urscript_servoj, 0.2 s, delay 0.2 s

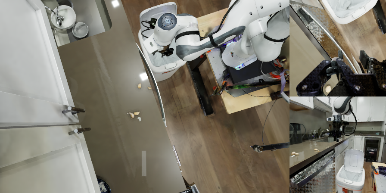R joints -3 -6 -9 -134 1 130 -71, 489 -98 83, 3 1 -100, -85 52 -2, 41. Camera 668 222 1149, -4 -11 -99, -95 30 0
servoj([-0.0478, -0.1110, -0.1578, -2.3394, 0.0201, 2.2645, -1.2322])
rq_move(136)

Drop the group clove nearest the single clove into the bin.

servoj([-0.0046, 0.0366, -0.1118, -2.1544, 0.0200, 2.1990, -1.1186])
